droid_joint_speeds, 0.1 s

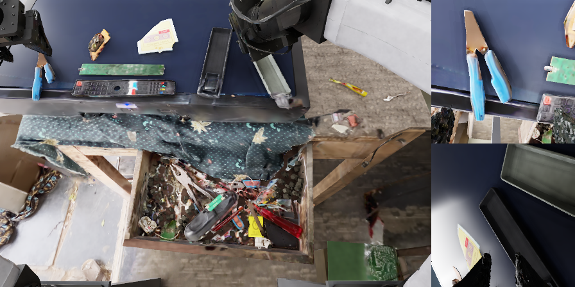R joints 30 114 103 -36 4 87, 476 -47 190, 62 27 -73, -61 -41 -67, 21. L joints 7 118 123 -83 3 -1, 429 358 193, 21 -1 -98, 13 -99 4, 75. Camera 59 -2 550, 44 1 -90, 0 -100 -1

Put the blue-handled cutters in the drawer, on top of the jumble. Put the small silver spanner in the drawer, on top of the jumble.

[-0.57, -0.09, 0.11, -0.63, -0.08, -0.30, 0.77, 0.00, 0.02, 0.01, 0.02, 0.01, 0.01, 0.19]
